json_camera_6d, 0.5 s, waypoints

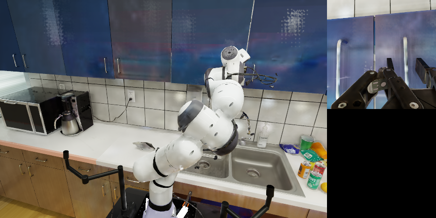R 430 -217 1199, 39 10 91, -90 -16 40, 40. Camera 1102, 0 -93 -37
{"arm": {"position": [0.430, -0.217, 1.199], "rotation": [-0.188, 0.982, -0.021, -0.900, -0.164, 0.405], "gripper": 0.040}}

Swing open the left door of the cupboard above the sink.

{"arm": {"position": [0.431, -0.219, 1.201], "rotation": [-0.196, 0.980, -0.016, -0.895, -0.172, 0.411], "gripper": 0.036}}
